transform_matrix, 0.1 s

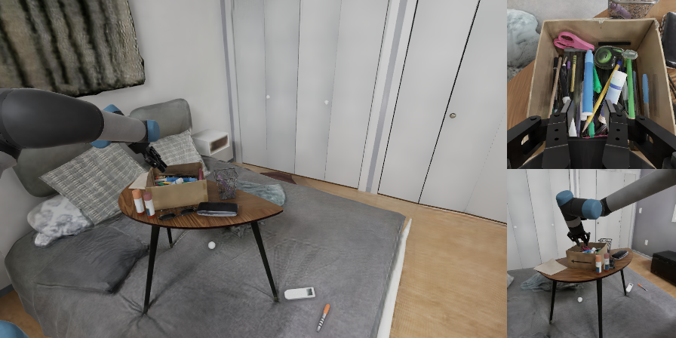R 796 133 136, 21 -50 -84, -92 -39 0, 37. Camera -145 -395 572, 90 14 -41, 14 -99 -2
matrix: 0.327 -0.920 0.214 0.796 -0.771 -0.391 -0.503 0.133 0.547 0.000 -0.837 0.136; gripper: 0.037

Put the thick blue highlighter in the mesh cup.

matrix: 0.333 -0.920 0.209 0.795 -0.769 -0.393 -0.505 0.134 0.546 0.007 -0.838 0.131
